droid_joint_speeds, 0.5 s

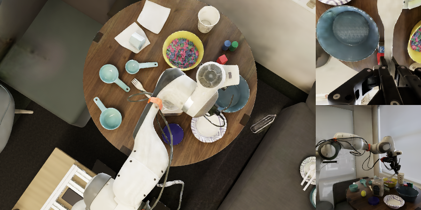R joints -3 14 1 -85 -3 116 5, 707 -46 205, 28 -4 -96, 13 99 -1, 12. Camera 346 -30 1481, 12 8 -99, 55 -83 0

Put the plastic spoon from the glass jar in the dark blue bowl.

[-0.09, 0.30, -0.02, 0.24, 0.05, 0.02, -0.13, 1.00]
